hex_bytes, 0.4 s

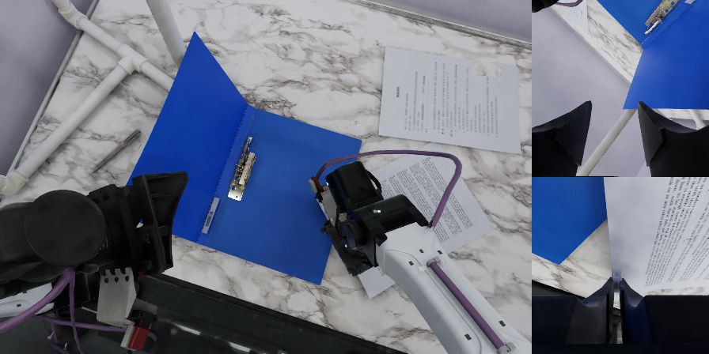R 169 711 12, 1 100 -5, 89 1 45, 8. L -124 455 96, 58 75 32, -78 62 -7, 55. Camera 748, 0 97 24, 100 0 0

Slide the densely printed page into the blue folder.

7FA64F7F98047F7581FFF800800800800800800675
